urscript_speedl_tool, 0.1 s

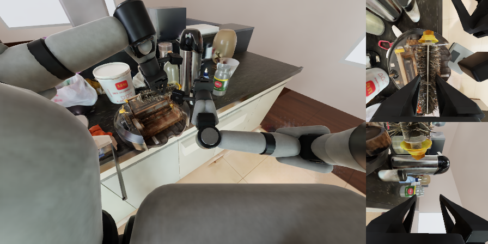R 71 252 463, 0 0 100, 1 -100 0, 52. L -86 258 425, 18 96 23, 49 12 -87, 30. Base. Camera 458, 0 72 70, 100 0 0

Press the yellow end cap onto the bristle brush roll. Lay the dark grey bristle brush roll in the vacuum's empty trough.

speedl(in_tool([-0.087, -0.043, 0.000, 0.47, 0.03, -0.16]), a=5) # right
rq_move(105) # right
speedl(in_tool([-0.107, 0.078, 0.164, -0.01, -0.04, -0.43]), a=5) # left
rq_move(255) # left
set_base([0.000, 0.000, 0.00])
